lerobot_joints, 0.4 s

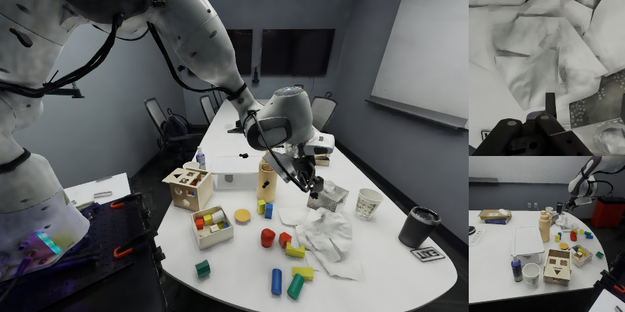R joints -16 42 -6 -102 11 165 -12, 688 -275 221, 33 -13 -94, 32 95 -2, 56. Camera 211 -532 595, 50 74 -45, 83 -56 0
{"j1.pos": -15.9, "j2.pos": 41.5, "j3.pos": -5.8, "j4.pos": -102.3, "j5.pos": 11.2, "j6.pos": 164.7, "j7.pos": -12.3, "grip.pos": 64}

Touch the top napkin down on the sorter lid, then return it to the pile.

{"j1.pos": -18.6, "j2.pos": 53.3, "j3.pos": -3.8, "j4.pos": -88.1, "j5.pos": 12.4, "j6.pos": 164.7, "j7.pos": -12.7, "grip.pos": 64}
